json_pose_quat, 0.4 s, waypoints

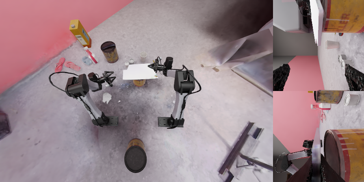R 517 -101 246, 21 97 -13, -3 -13 -99, 10. L 429 248 227, 49 -87 -6, -5 4 -100, 93. Camera 64 0 907, 29 2 -96, 2 -100 -2
{"right": {"position": [0.517, -0.101, 0.246], "rotation": [0.656, -0.747, 0.082, -0.071], "gripper": 0.010}, "left": {"position": [0.429, 0.248, 0.227], "rotation": [0.166, -0.194, 0.703, -0.664], "gripper": 0.093}}

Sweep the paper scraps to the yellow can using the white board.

{"right": {"position": [0.513, -0.095, 0.254], "rotation": [0.672, -0.737, 0.031, -0.065], "gripper": 0.000}, "left": {"gripper": 0.094}}
